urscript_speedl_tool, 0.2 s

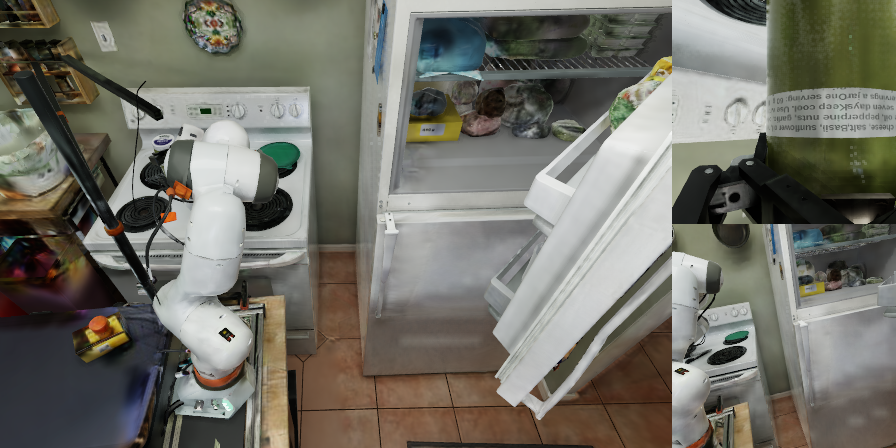R -578 712 1047, -67 36 65, -69 3 -73, 82. Camera 925, 0 72 70, 100 0 0

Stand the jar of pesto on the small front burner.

speedl(in_tool([0.031, 0.262, 0.071, -0.57, 0.03, -0.18]), a=5)
rq_move(111)
